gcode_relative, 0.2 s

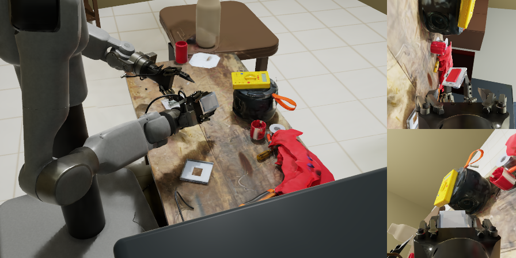R 467 15 130, 85 48 -20, 10 -54 -84, 54. L 413 68 147, 54 -83 -17, 24 -4 97, 79. Camera -45 -995 908, 32 72 -62, 92 -40 0

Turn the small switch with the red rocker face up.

T1 G91 G1 X0.1 Y-1.1 Z-0.1 A19.9 B11.8 C-3.1 S14.0
T2 G91 G1 X0.0 Y0.0 Z0.0 A0.0 B0.0 C0.0 S78.8
